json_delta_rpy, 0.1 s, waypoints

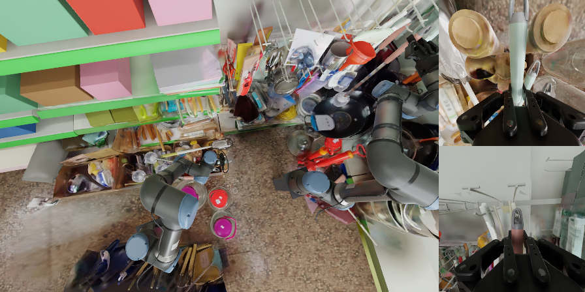R 450 -942 968, 99 -15 -6, -15 -99 -3, 26. L 317 19 265, 1 5 -100, -97 23 0, 23. Camera 144 12 1637, 20 -7 -98, -32 -95 0

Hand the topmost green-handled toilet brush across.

{"right": {"position": {"x": 20.5, "y": -1.7, "z": -5.0}, "rotation": {"roll": -0.2, "pitch": -0.4, "yaw": 0.6}, "grip": 0.00}, "left": {"position": {"x": -0.5, "y": 0.5, "z": -0.3}, "rotation": {"roll": -0.2, "pitch": -0.2, "yaw": -0.1}, "grip": 0.00}}
